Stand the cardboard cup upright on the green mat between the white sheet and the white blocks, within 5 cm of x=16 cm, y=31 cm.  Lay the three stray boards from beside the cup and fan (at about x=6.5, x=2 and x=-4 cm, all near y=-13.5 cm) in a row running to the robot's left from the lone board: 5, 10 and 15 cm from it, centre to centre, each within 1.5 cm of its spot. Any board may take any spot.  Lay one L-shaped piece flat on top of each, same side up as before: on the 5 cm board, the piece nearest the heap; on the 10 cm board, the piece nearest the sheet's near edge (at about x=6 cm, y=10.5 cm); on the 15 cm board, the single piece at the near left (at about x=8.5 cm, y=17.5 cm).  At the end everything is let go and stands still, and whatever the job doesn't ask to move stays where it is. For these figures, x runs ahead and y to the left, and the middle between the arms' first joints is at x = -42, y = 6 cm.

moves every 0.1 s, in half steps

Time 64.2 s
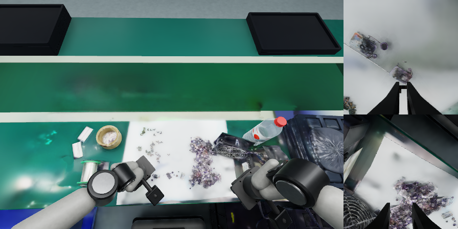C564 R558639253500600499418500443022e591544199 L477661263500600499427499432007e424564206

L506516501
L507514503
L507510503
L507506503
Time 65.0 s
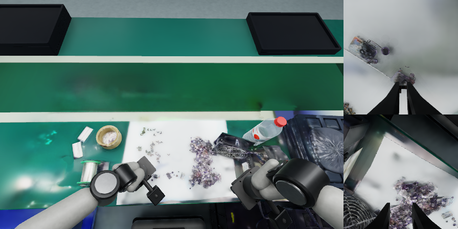C564 R558639253500600499418500443022e591544199 L477663263500600499427500432007e425565207

hold
hold
hold
L500506500
L500510500
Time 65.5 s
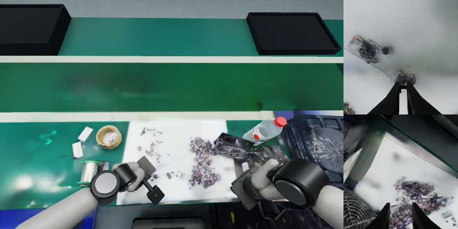C564 R558639253500600499418500443022e591544199 L477664263500600500427500432007e425566207

L502510499
L502506499
hold
L500502500
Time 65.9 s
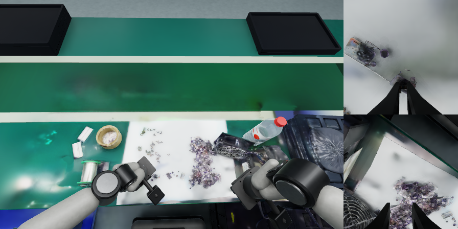C564 R558639253500600499418500443022e591544199 L477665263500600499427500432007e425566207

L500502500500500500514
L500502500500500500510
L503500501502500499505
hold
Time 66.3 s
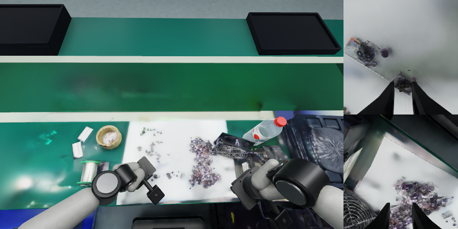C564 R558639253500600499418500443022e591544199 L477665263500600500427500432017e425566207

hold
hold
L500480500
L501460502
L506452508501504502500
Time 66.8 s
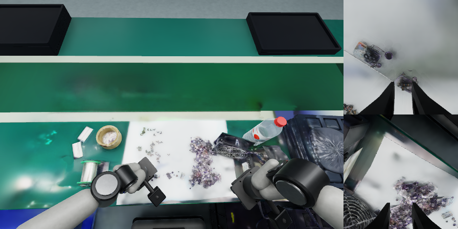C564 R558639253500600499418500443022e591544199 L479662263501600500426501433017e425565207

L505454518499508503500
L512468518498520501508
L520476522500530500508
L524484527501534502500
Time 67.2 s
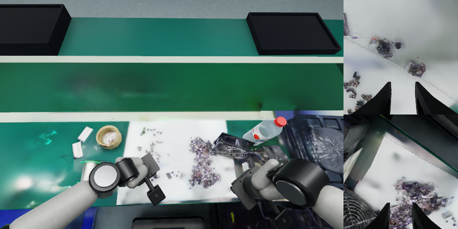C564 R558639253500600499418500443022e591544199 L481657265501600499418500443024e426563208

L528486530501536502500
L530488530503536501500
L532490529503536501500
L532492529500536500500
